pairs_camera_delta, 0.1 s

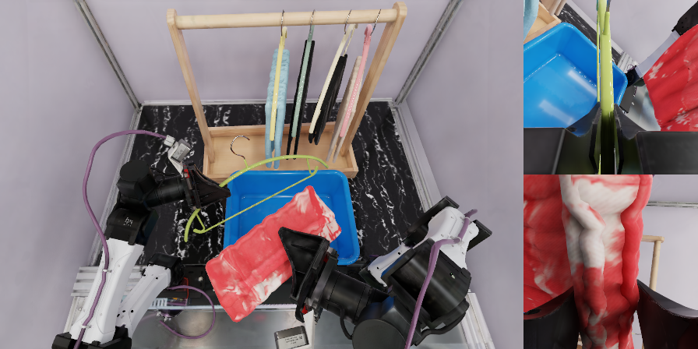R 40 119 482, -85 -28 45, -19 -64 -75, 50. L -91 39 695, 94 -25 23, 30 32 -90, 11. Camera 957, -1 -50 -87

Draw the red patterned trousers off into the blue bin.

R: position x=+15 y=-19 z=-2 rotation rx=+0.9 ry=+0.5 rz=+3.8 grip=-41 | L: position x=+0 y=-4 z=-1 rotation rx=+1.1 ry=-0.6 rz=-0.6 grip=-11
